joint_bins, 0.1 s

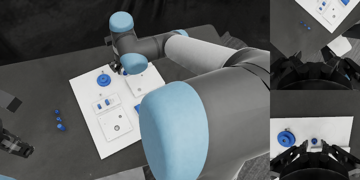R joints -178 -61 101 -131 -90 -9, 604 -95 42, 1 0 -100, 18 -98 0, 43. L joints -205 -117 116 -88 -90 17, 323 247 299, -2 0 -100, -66 -75 1, 85. Camera 161 -8 774, 41 -13 -90, -28 -96 0

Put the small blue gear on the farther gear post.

128 128 128 128 128 128 128 128 128 128 128 128 128 254
